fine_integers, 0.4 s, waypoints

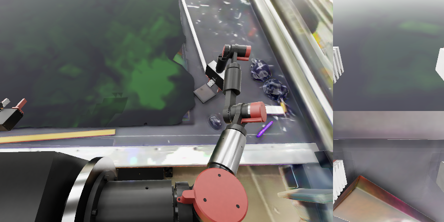R 549 -594 24, 10 -14 -98, 83 56 0, 70. L 397 413 142, 94 2 -33, 0 -100 -5, 70. Camera 36 -297 759, 43 -1 -90, -2 -100 0
54928,-59435,2446,14067,26303,-1178,7000,39723,41289,14174,-25300,439,-17913,7000

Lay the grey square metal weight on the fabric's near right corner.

54540,-58826,1446,14084,26363,-1142,7000,39664,41286,14083,-25324,437,-17881,7000
